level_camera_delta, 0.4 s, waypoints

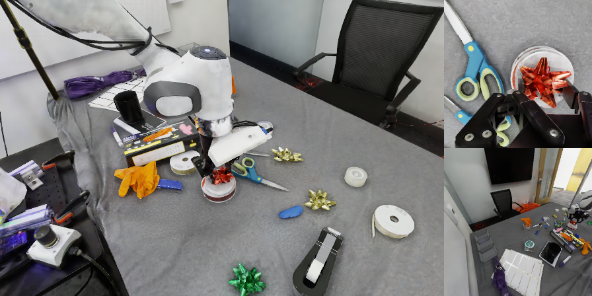R -44 528 484, 0 100 1, -84 0 -54, 54. Camera 590, -5 66 75, 100 7 0

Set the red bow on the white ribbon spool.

R499498500500500500522
